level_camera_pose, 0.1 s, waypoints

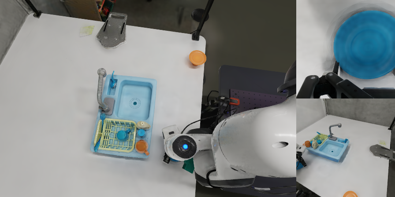R 110 828 11, 1 100 0, -47 1 -88, 87. Camera 829, 0 95 32, 100 0 0
R528707253501600500453501412087

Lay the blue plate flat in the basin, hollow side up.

R528705253501600500452500412047
